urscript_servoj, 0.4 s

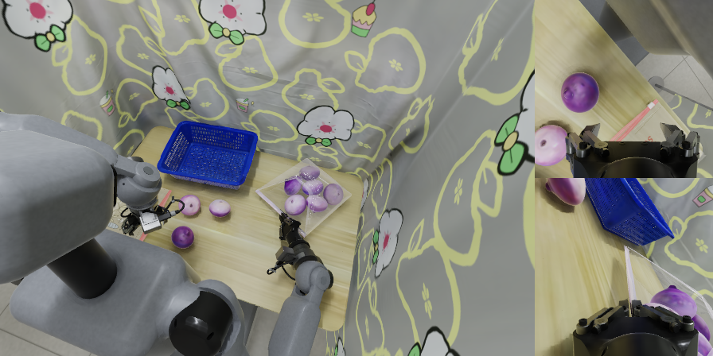R joints -93 62 55 118 -18 19 -44, 415 -249 26, 76 53 -37, 58 -31 75, 3. L joints 80 78 -80 -136 -72 25 56, 175 117 147, -8 27 -96, -73 64 24, 87. Camera -10 -332 942, 51 16 -85, 31 -95 0
servoj([-1.6205, 1.0902, 0.9604, 2.0668, -0.3208, 0.3288, -0.7646]) # right
rq_move(246) # right
servoj([1.3980, 1.3591, -1.3925, -2.3774, -1.2548, 0.4408, 0.9817]) # left
rq_move(1) # left

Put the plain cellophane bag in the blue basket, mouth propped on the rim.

servoj([-1.6409, 1.0499, 1.0840, 2.2217, -0.1897, 0.1763, -0.8787]) # right
rq_move(255) # right
rq_move(0) # left
